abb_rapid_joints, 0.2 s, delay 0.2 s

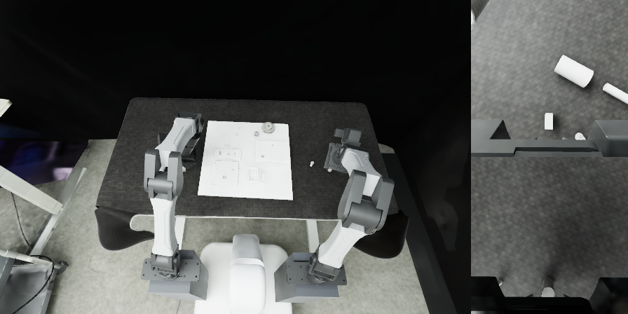R joints -16 107 71 -25 0 0, 394 -362 40, 46 -13 -88, -27 -96 0, 39. L joints -7 128 107 -81 -26 -116, 402 235 52, -13 45 -88, 96 27 0, 35. Camera -122 18 969, 52 2 -85, 3 -100 -1
T_ROB_R: MoveAbsJ [-16.2,107.0,70.9,-25.2,-0.2,-0.4], vmax, fine, tool0;
T_ROB_R: g_MoveTo 39.0;
T_ROB_L: MoveAbsJ [-7.4,127.8,106.8,-81.0,-25.6,-116.0], vmax, fine, tool0;
T_ROB_L: g_MoveTo 34.6;

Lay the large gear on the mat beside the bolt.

T_ROB_R: MoveAbsJ [-10.6,105.1,78.1,-27.7,0.3,0.8], vmax, fine, tool0;
T_ROB_R: g_MoveTo 50.9;
T_ROB_L: g_MoveTo 34.3;
